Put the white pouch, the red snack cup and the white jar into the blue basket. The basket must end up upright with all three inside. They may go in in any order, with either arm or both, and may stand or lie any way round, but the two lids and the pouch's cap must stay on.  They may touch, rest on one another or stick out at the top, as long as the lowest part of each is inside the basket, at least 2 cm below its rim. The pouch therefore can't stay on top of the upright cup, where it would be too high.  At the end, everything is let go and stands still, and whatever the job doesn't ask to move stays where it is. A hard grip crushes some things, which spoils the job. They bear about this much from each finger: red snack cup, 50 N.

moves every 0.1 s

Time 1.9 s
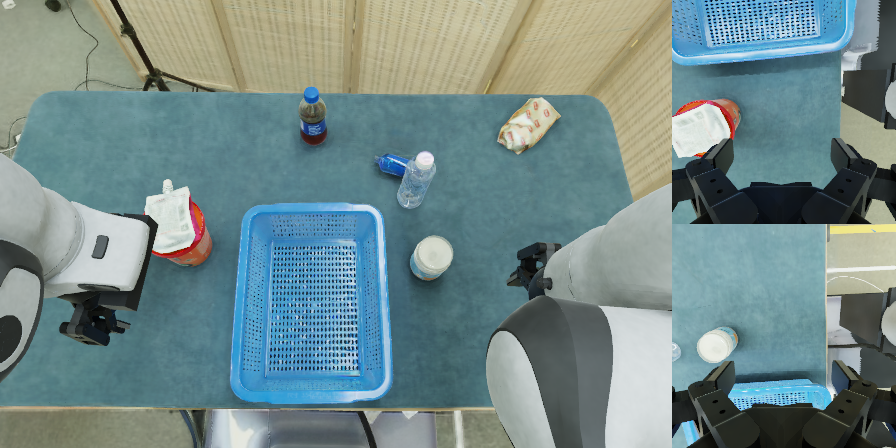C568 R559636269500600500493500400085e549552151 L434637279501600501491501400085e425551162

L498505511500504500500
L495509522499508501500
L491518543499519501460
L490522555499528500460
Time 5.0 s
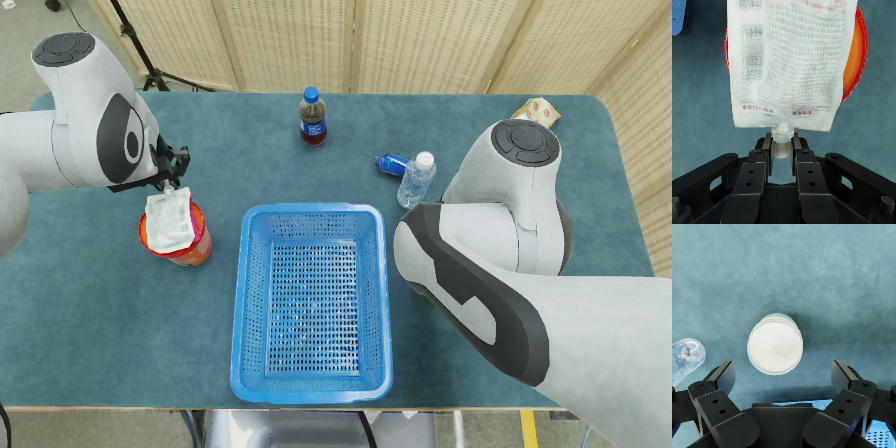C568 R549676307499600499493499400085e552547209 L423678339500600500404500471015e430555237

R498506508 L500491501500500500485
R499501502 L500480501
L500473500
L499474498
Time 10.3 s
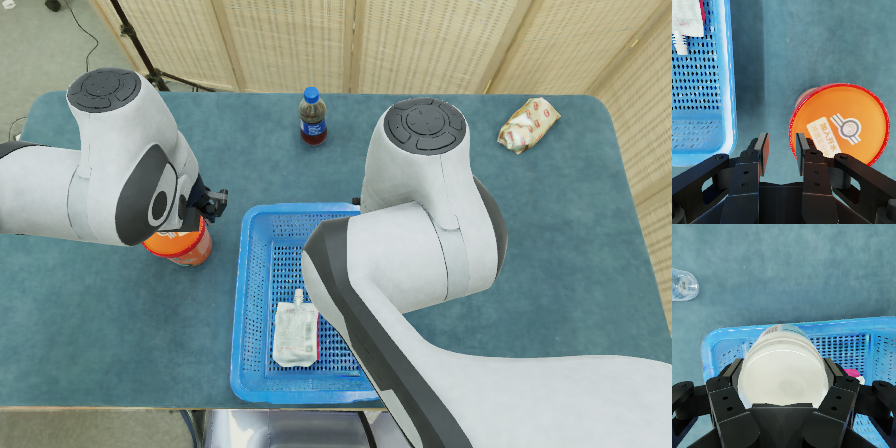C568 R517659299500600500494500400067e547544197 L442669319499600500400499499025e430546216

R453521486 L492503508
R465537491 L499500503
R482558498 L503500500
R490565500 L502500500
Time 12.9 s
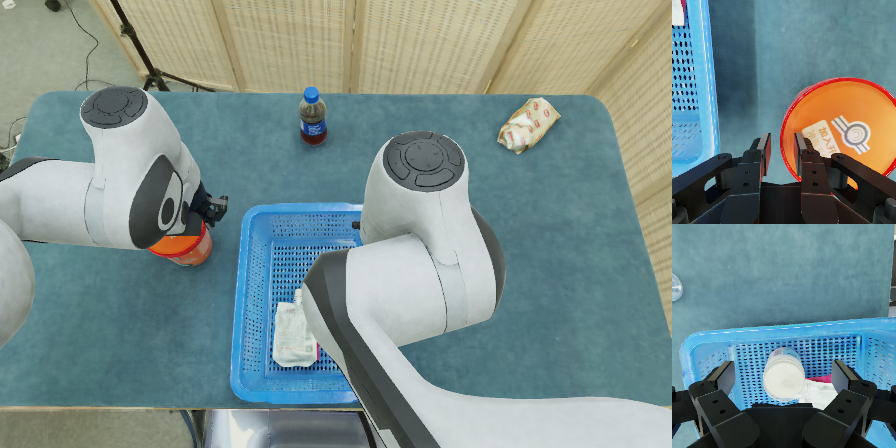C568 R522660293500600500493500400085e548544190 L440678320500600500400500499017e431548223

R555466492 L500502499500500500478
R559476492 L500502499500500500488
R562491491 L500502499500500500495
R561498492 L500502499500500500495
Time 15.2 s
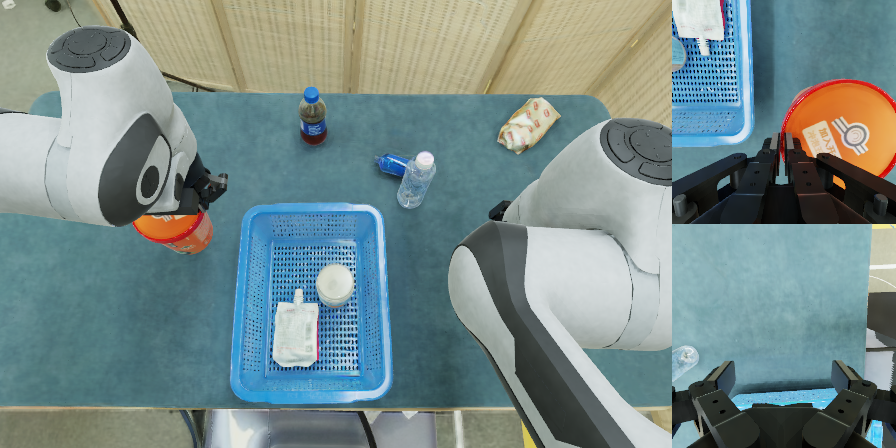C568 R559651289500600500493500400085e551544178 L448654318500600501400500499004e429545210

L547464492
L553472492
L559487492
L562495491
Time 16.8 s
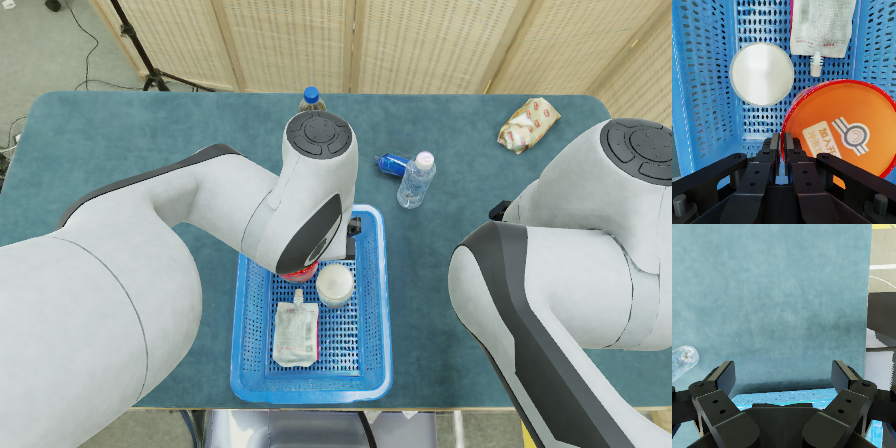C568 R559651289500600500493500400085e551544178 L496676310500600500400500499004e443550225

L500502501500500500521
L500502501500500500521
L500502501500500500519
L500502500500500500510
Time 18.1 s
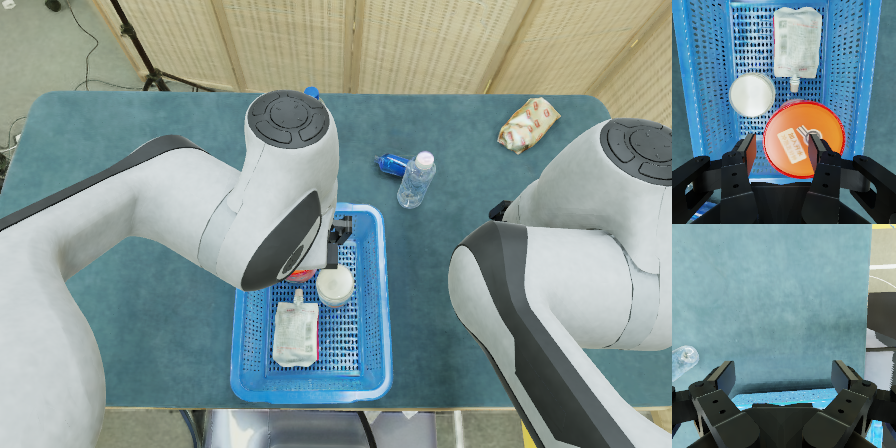C568 R559651289500600500493500400085e551544178 L489658302499600500400499500047e435545208

L479478467500500499538
L485485476500500500529
L494494489499500500520
L499498497499500500511
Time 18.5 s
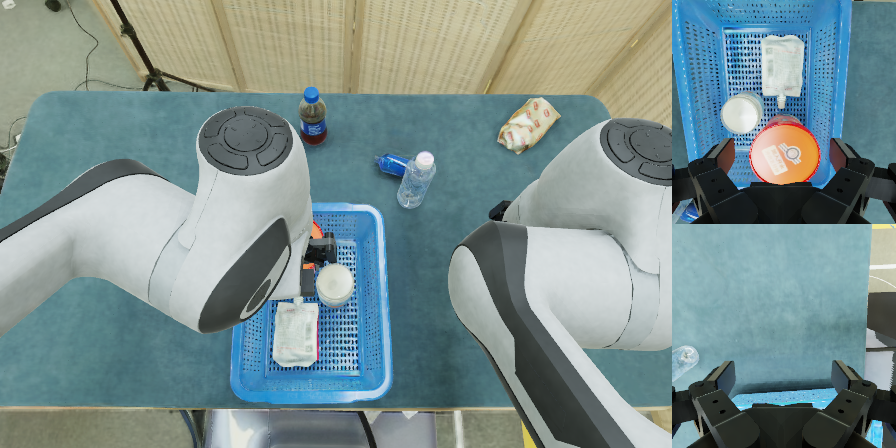C568 R559651289500600500493500400085e551544178 L483651292500600500400500500084e429544194

hold
hold
hold
hold
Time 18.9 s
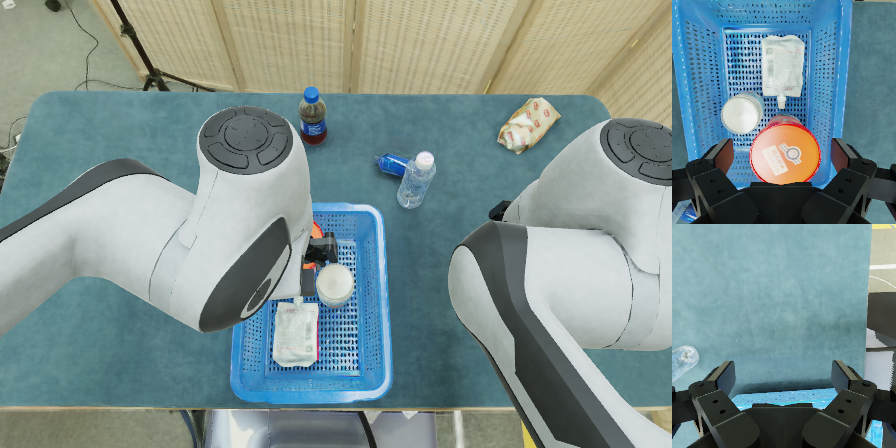C568 R559651289500600500493500400085e551544178 L483651292500600500400500500085e429544194

hold
hold
hold
hold
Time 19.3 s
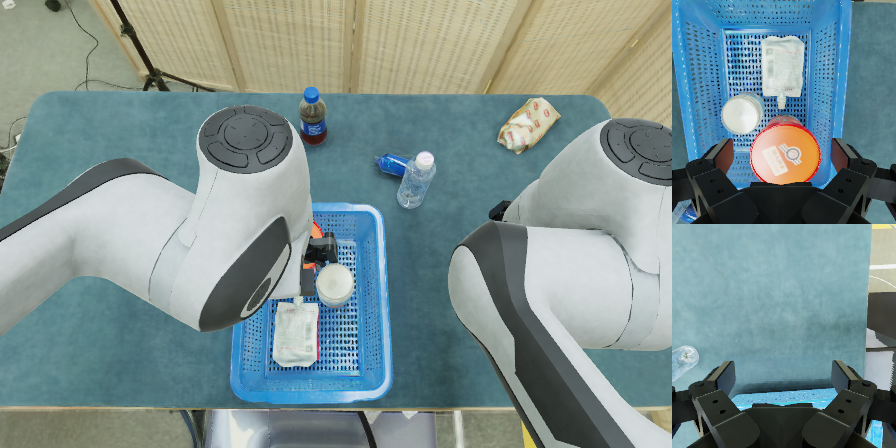C568 R559651289500600500493500400085e551544178 L483651292500600500400500500085e429544194

hold
hold
hold
hold
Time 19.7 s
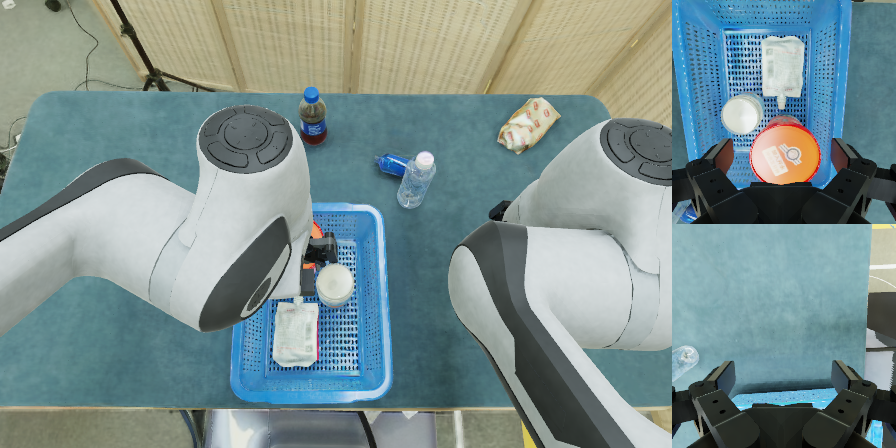C568 R559651289500600500493500400085e551544178 L483651292500600500400500500085e429544194

done
